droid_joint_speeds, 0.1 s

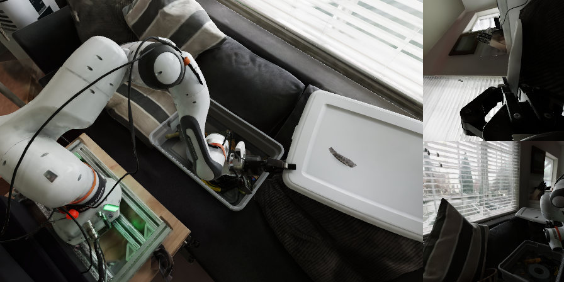R joints 9 75 -29 -110 -119 94 113, 512 -424 357, 48 -82 32, 27 -21 -94, 15. Camera 110 -396 1119, 34 30 -89, 66 -75 0

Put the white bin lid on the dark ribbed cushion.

[-0.03, 0.03, 0.01, 0.04, -0.03, 0.05, 0.00, 1.00]
